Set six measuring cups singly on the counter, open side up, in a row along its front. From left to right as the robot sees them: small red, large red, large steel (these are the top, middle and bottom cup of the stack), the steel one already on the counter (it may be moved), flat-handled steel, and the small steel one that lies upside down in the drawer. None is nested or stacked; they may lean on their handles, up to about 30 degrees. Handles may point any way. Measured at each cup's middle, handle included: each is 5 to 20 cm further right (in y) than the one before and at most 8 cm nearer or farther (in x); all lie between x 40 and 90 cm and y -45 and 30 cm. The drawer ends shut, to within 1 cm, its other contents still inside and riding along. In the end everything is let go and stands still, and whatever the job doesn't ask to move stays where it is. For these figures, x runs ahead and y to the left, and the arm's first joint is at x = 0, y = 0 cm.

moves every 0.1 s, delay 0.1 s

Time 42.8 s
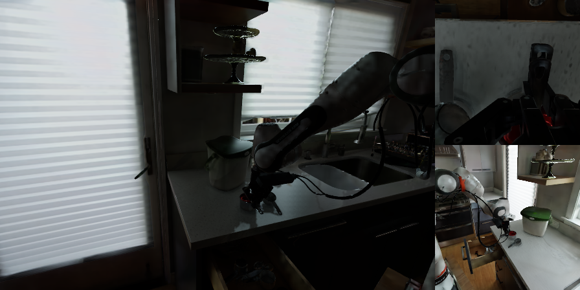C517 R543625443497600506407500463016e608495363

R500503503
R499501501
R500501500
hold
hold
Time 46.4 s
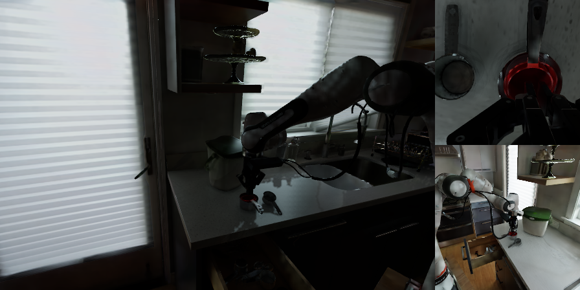C517 R538620457501600498407500464009e603501373

R500532504
R500519504503500501500
R500508502503500501500
R500502502503500501494
R500499502503500501514
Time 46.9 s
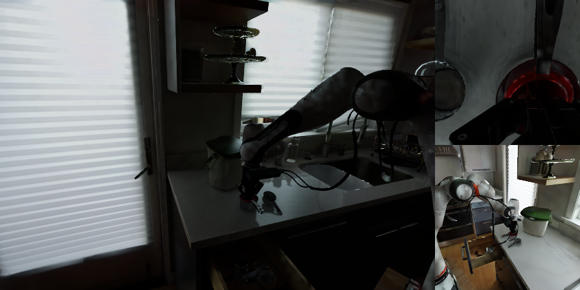C517 R538630458501600497407500464006e600505377

R500499502503500501500
R500499502503500501500
R501499501503500501494
R502500499502500500486
R503500497501500500488
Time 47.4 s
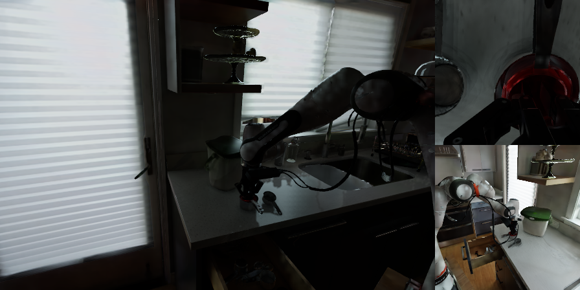C517 R537630459500600499407500464013e600505377

R504499497
R503497498
R503497499
R502497499
R502498500
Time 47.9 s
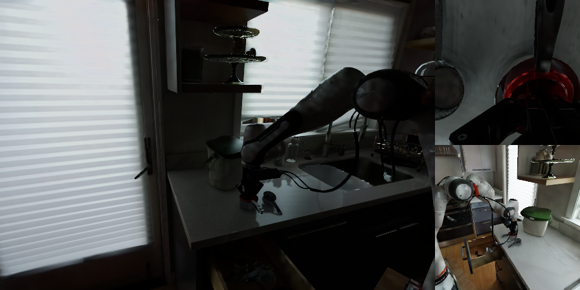C517 R538630458500600499407500464006e601505377

hold
hold
hold
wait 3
R499501500500500499540
R499501500500500499540
